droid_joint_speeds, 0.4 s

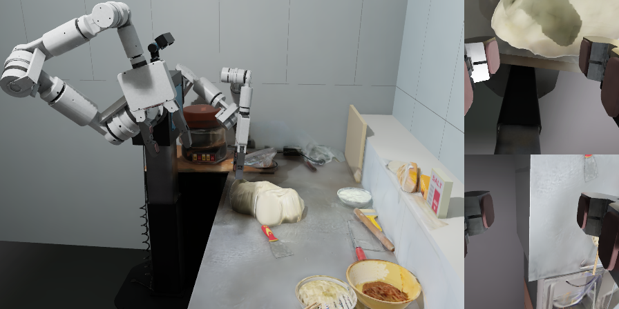R joints 127 59 80 100 -32 96 -95, 185 -506 420, 31 1 -95, 95 0 31, 101. L joints -144 -111 150 -93 -56 121 -104, 360 1 125, -10 -11 -99, 15 -99 9, 101. Camera 520 -1774 871, -10 93 -34, 99 10 0

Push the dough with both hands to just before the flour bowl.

[0.00, 0.00, 0.00, 0.00, 0.00, 0.00, 0.00, 0.00, 0.46, 0.01, 0.11, 0.20, -0.05, -0.45, -0.25, 0.01]
